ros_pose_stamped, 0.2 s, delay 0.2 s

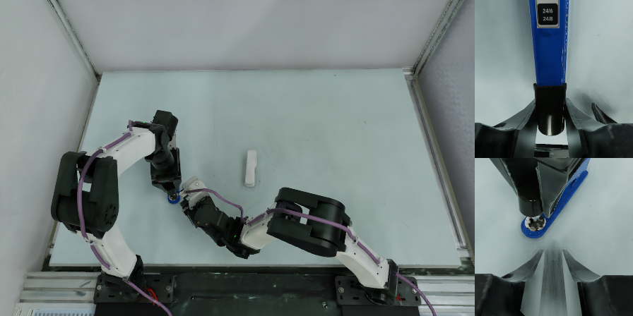R 239 182 29, 73 63 -28, 66 -75 2, 22. L 282 239 46, 11 1 -99, 14 -99 0, 28. Camera -170 3 961, 51 4 -86, 2 -100 -4
right_pose: {position: {x: 0.2389, y: 0.1816, z: 0.0292}, orientation: {x: -0.745, y: -0.288, z: -0.566, w: 0.204}}
right_gripper: {position: 0.0220}
left_pose: {position: {x: 0.2820, y: 0.2388, z: 0.0456}, orientation: {x: -0.996, y: -0.069, z: -0.053, w: 0.001}}
left_gripper: {position: 0.0283}

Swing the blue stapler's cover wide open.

right_pose: {position: {x: 0.2392, y: 0.1925, z: 0.0462}, orientation: {x: -0.735, y: -0.276, z: -0.580, w: 0.220}}
right_gripper: {position: 0.0215}
left_pose: {position: {x: 0.2896, y: 0.2345, z: 0.0476}, orientation: {x: -0.995, y: -0.082, z: -0.062, w: 0.002}}
left_gripper: {position: 0.0215}
